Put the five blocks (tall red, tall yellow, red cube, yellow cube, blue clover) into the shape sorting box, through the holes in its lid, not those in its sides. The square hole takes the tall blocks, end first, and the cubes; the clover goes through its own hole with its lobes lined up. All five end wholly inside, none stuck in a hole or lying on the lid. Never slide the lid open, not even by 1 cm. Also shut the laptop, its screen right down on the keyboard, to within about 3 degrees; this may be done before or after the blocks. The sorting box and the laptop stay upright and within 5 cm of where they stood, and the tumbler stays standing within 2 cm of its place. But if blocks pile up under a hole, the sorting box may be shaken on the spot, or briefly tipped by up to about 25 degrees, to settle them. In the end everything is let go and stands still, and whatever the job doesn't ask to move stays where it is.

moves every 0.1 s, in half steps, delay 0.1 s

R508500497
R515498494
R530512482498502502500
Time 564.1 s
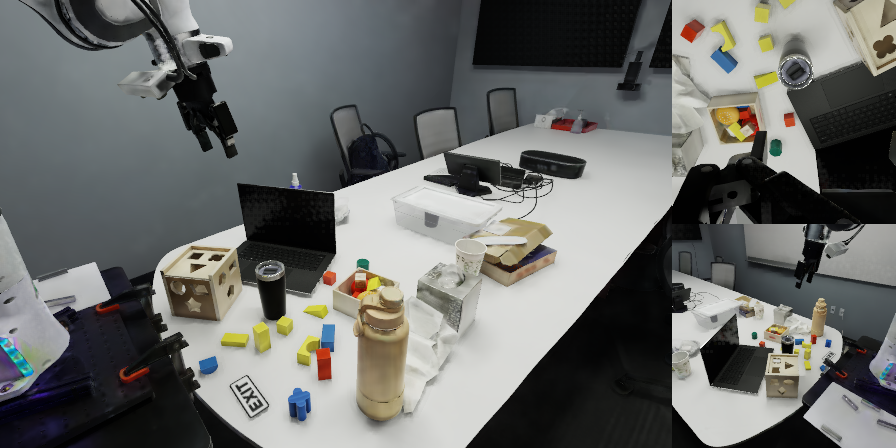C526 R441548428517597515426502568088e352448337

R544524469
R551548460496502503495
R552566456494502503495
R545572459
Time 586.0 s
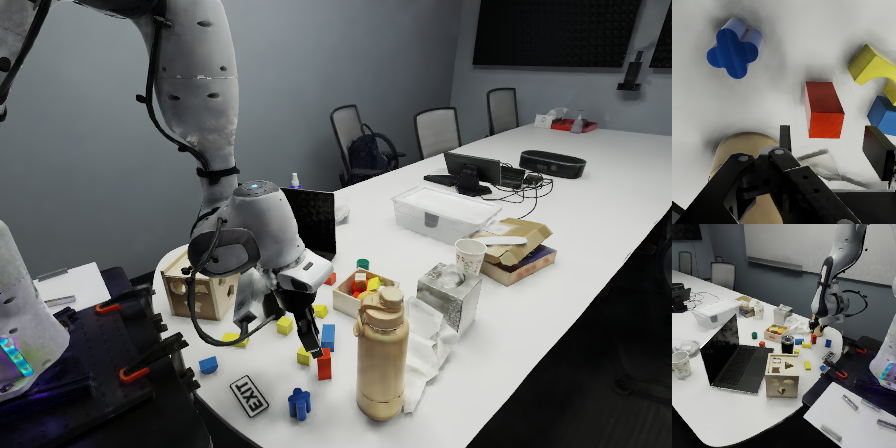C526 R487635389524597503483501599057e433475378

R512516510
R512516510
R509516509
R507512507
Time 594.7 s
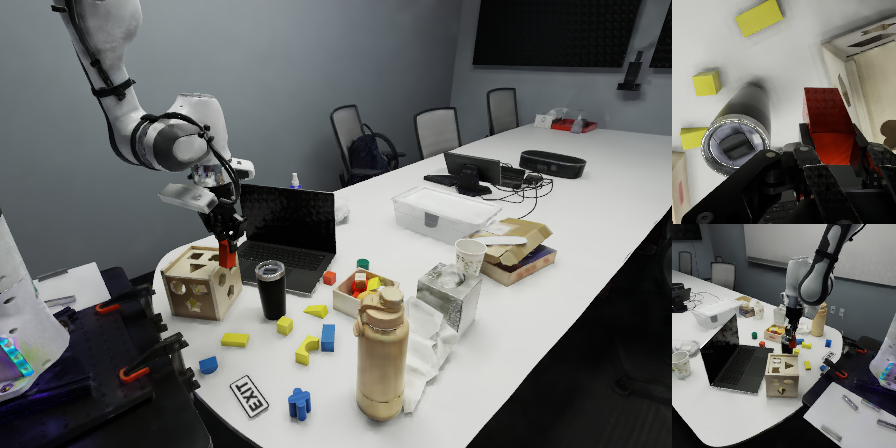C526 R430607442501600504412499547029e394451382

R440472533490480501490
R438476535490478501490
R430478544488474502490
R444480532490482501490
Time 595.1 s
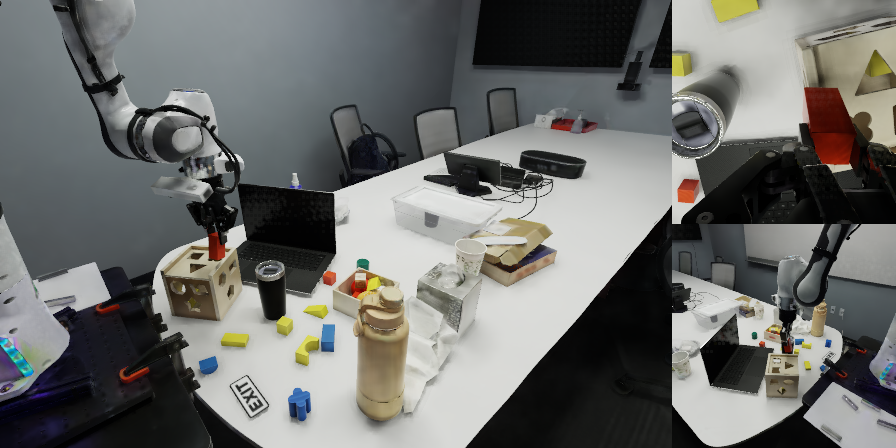C526 R422605450500600502407500536029e391451384

R442490534490482501490
R440498535490480501490
R437504539490480501490
R446502532490484501490
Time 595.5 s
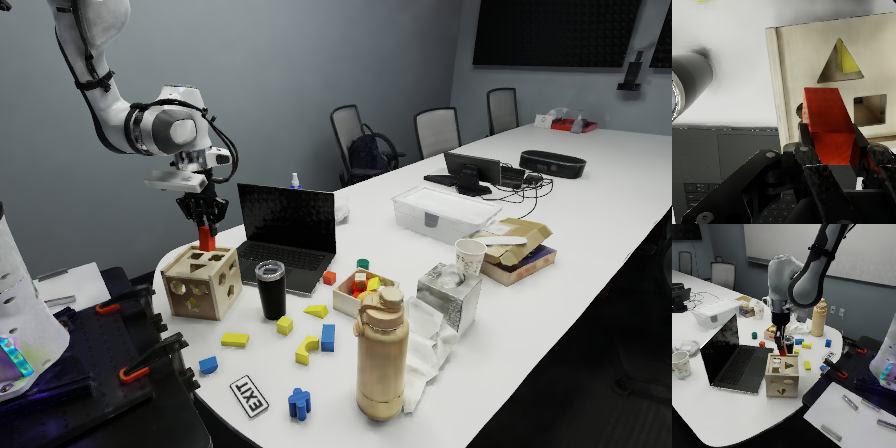C526 R413605457500600500404500526029e390451387

R453504527490486501490
R460504520490490501490
R466504517492492501490
R469504512492492501490
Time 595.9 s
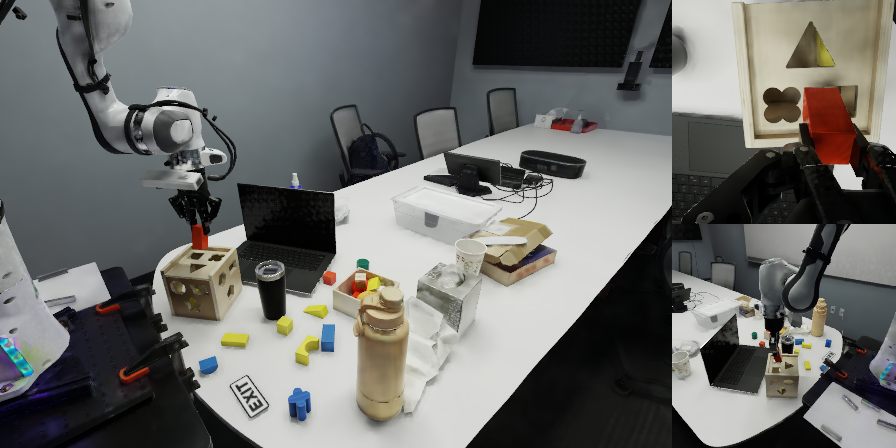C526 R407607462499600498402499520029e390453391

R473502508492494499490
R476500503492494499490
R478498503492496499490
R480498501494498499490
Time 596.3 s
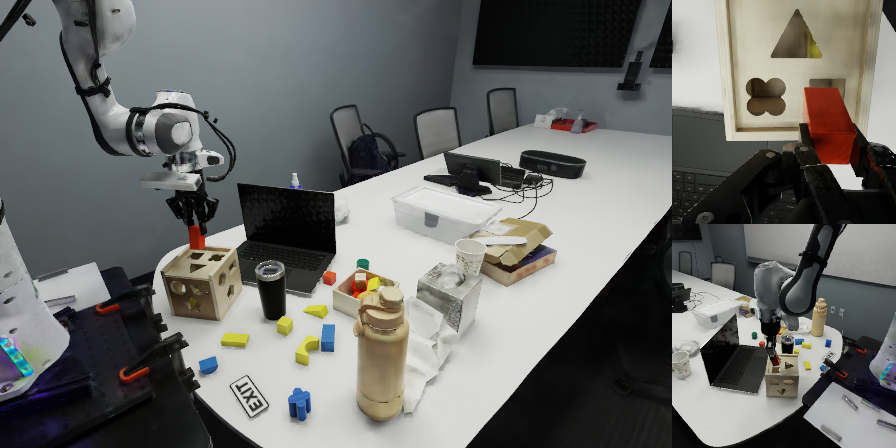C526 R405609465499600497401499517029e391455393

R480500501494498499490
R482498499494498499490
R485496496494498499490
R489494493494500499490
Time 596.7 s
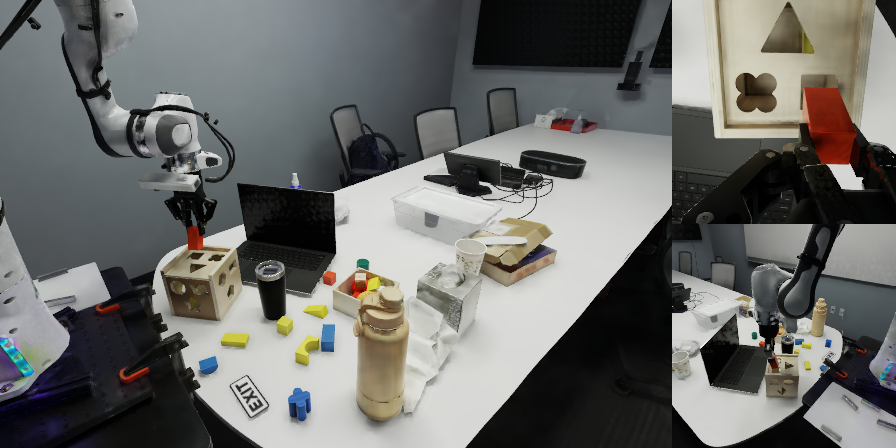C526 R403610466498600497401499516029e391456395

R493490491
R492490489
R492488489493500497490
R492488489493500497490
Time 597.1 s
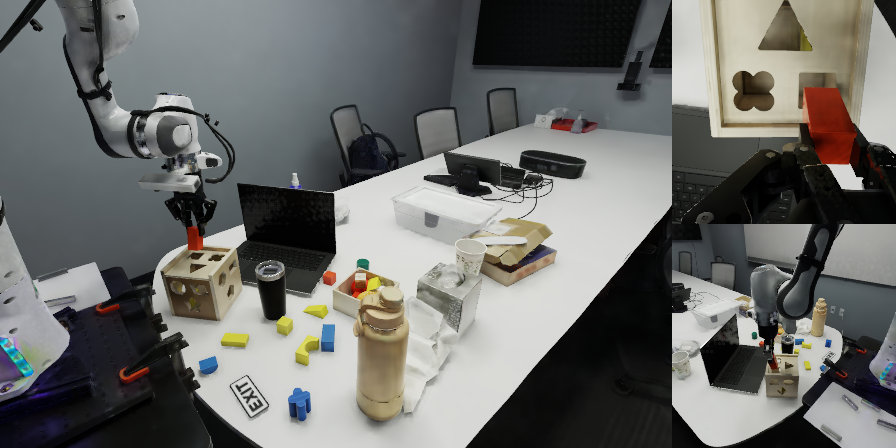C526 R403610466498600496401499517029e391456396

R495488491
R499488492
R505488491
R507490493
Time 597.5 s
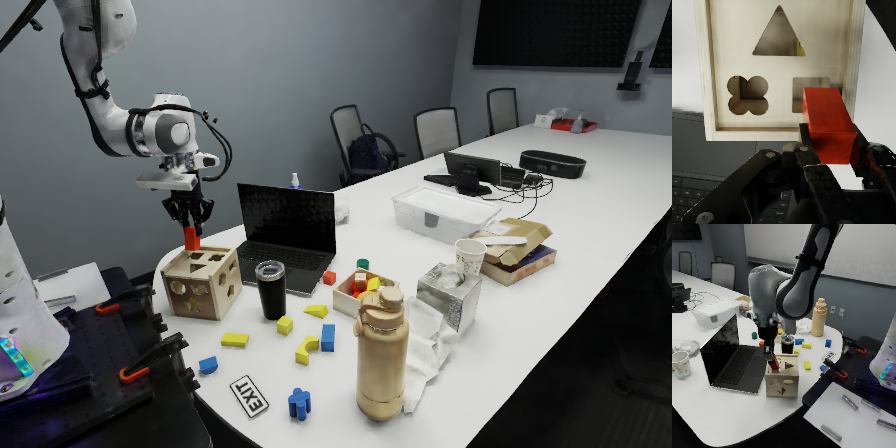C526 R401610466499600494401500517029e390456396

R505494493
R501498494
R497500494
R495502495
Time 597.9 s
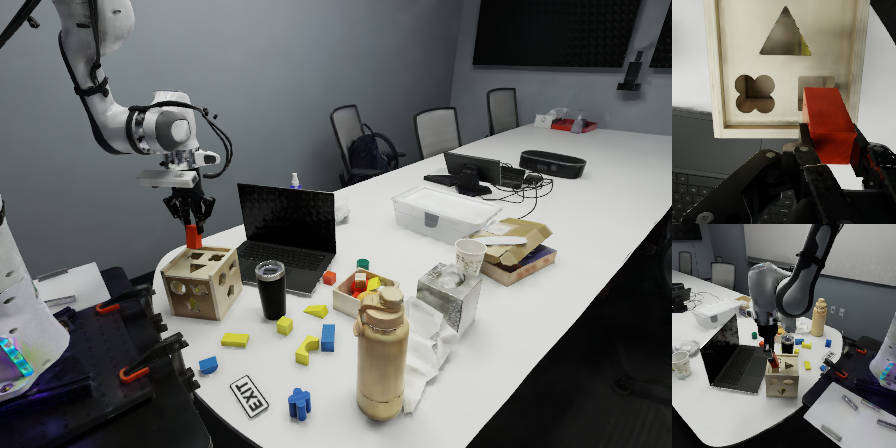C526 R402608466500600494401501517029e390455395

R497502494
hold
hold
hold
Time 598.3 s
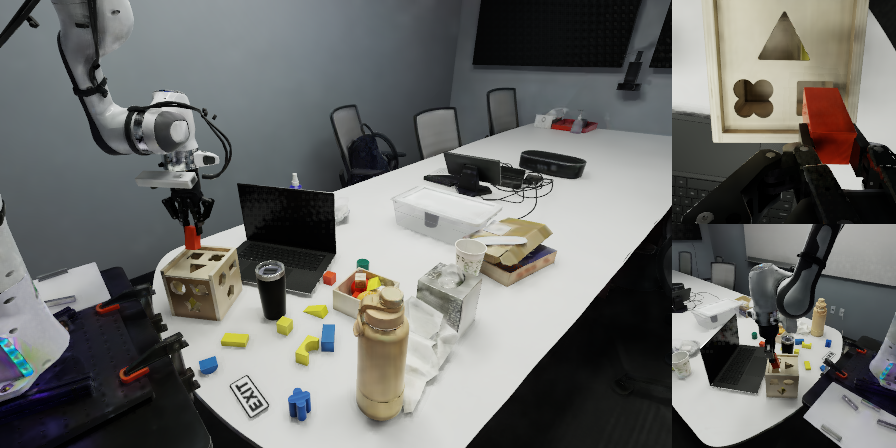C526 R402609465500600493401501517029e390455395

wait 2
R501504504
R501506504
R501512506
R501518506
R501522508
R499528510
R497530510
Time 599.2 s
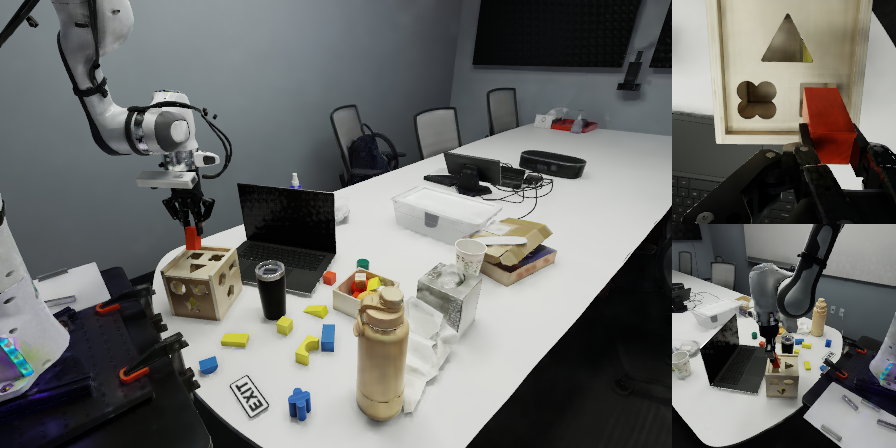C526 R403609464500600493401501516029e390455395

R498530512
R498528512
R498528514
R498528514
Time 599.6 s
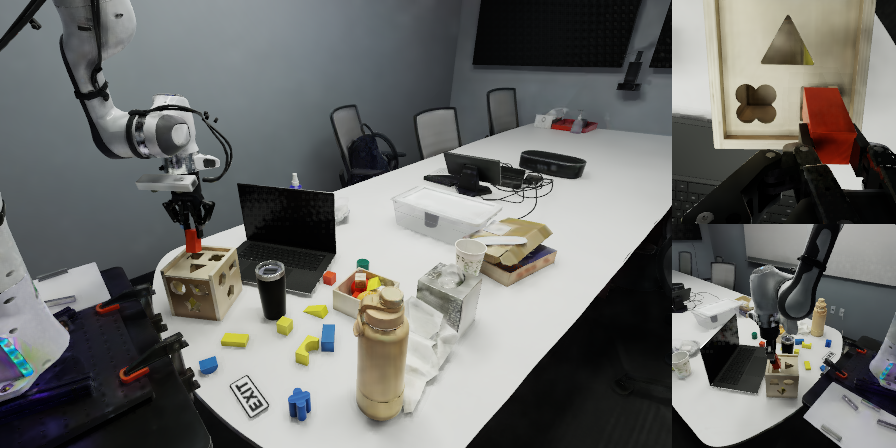C526 R402611464500600493401501516029e390456396

R498528516
R498528516
R500528516
R500528514
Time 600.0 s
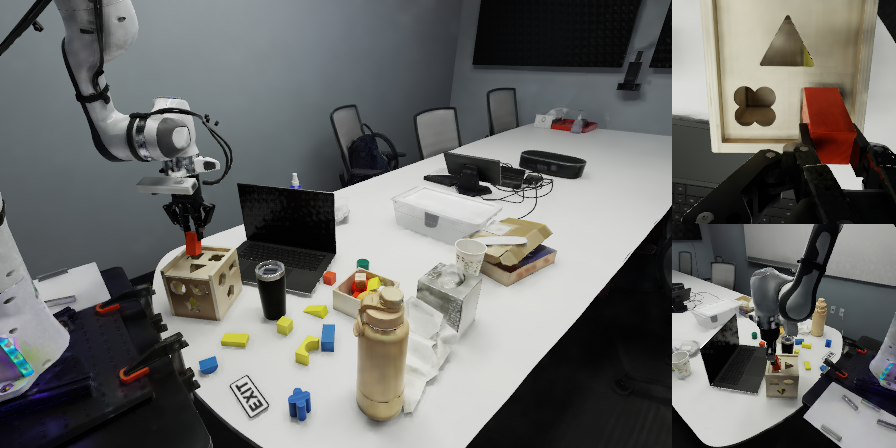C526 R402613464500600493401501516029e391457397

R500528514
R498526514
R498524514
R498522516
